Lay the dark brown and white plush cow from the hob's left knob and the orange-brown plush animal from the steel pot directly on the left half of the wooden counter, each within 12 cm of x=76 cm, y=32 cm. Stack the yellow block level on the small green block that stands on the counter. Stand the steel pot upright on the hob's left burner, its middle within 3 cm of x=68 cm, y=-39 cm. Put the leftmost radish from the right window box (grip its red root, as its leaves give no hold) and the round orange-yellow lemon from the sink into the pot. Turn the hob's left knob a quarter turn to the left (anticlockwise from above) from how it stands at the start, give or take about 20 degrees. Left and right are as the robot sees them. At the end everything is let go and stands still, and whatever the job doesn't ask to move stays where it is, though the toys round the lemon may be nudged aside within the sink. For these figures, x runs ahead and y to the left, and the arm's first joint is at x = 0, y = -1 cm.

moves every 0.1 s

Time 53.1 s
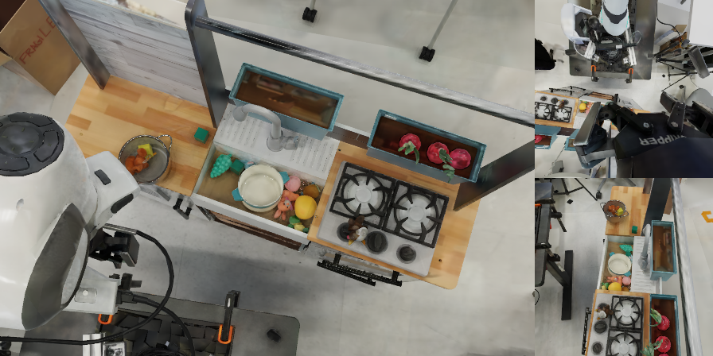C577 R431680260483596477402485509089e430605157

R515513503501500499500
R529527506502500499500
R543541509503499499500
R545543510503499498500
R545541510503499498495
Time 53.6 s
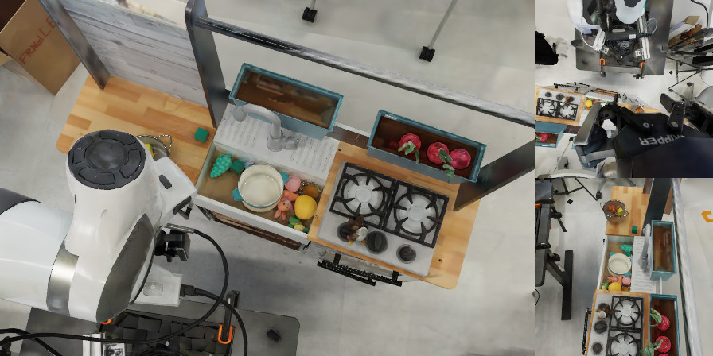C577 R449696263486597481401487508088e432605162

R544541510503499498495
R546542510503500498494
R545542510503499498500
R545542510504499498500
R546541511504499498500
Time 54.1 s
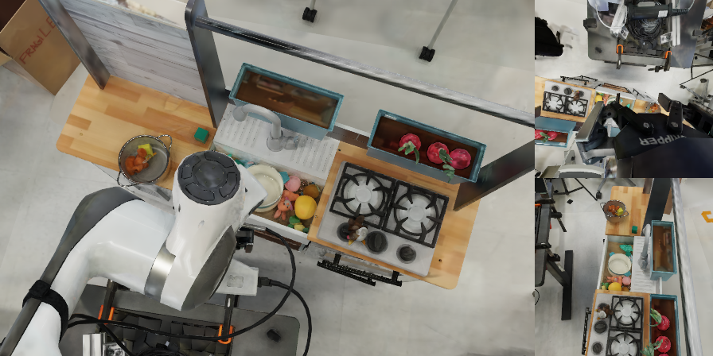C577 R473719268489599487401490506081e437607175

R546542510503499498500
R546541510503500498500
R545541512503500498494
R544541511503499499494
R545541512503499499493
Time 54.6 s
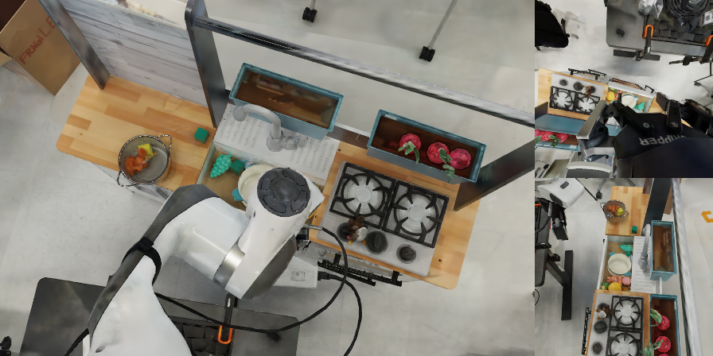C577 R497741273493599492400493505075e446613193

R546541512504499499500
R545541511504499498500
R544541511503500498500
R545541512503500498500
R546541513503499499500
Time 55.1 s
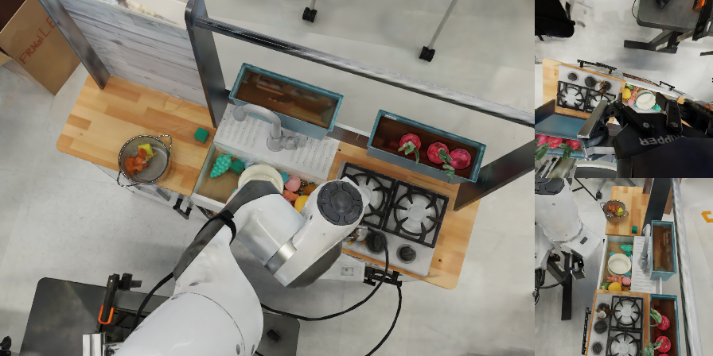C577 R521763278497600497400497504073e458628210

R546541512504499499494
R545541513504499499494
R545541513504499499494
R545541513503500499500
R540536511503500499500
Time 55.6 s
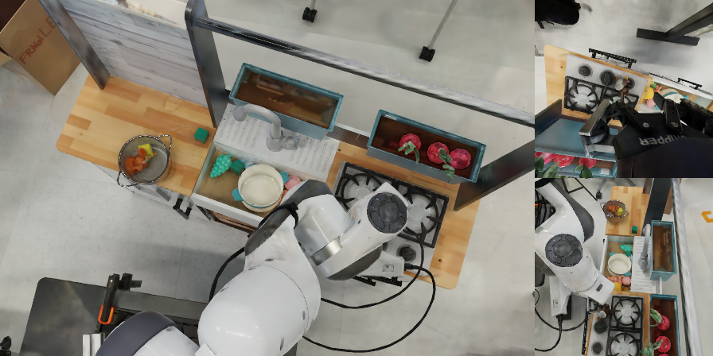C577 R545785282499600503400499503066e473648219

R534531511503499499500
R518514507
R506503504
R497496501
R498498500
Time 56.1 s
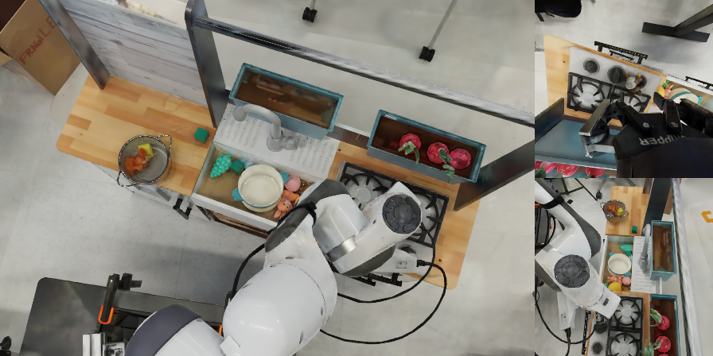C577 R551791285500600505400500502066e479657221

hold
hold
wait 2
R501515503500497500500
R502529505500494500500
R503536505500497500500
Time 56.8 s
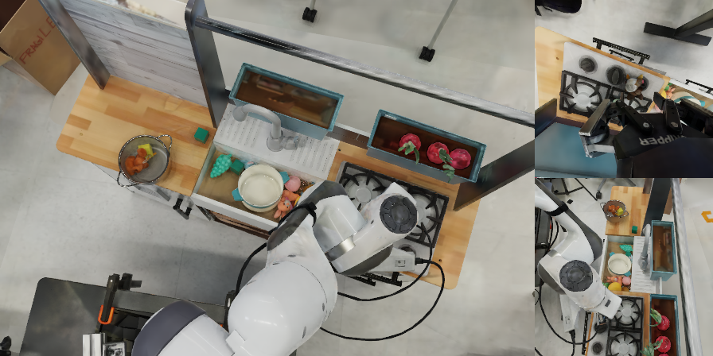C577 R551799285499600505400499498066e480662222

R503530503
R501519503
R500517503
R501511501500500500460
R501503500500500500460
